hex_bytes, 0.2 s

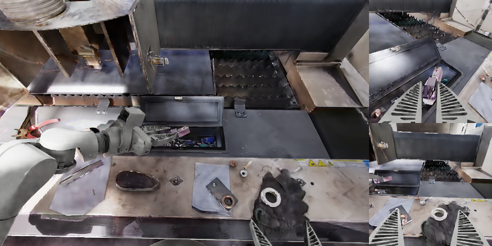R 230 498 51, 2 39 92, 100 -1 -2, 119. L -55 536 345, 65 58 49, 68 -15 -72, 30. Camera 616, 0 81 59, 100 0 0

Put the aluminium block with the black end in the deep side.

80080080080080080002381C80FA297046DA863D60
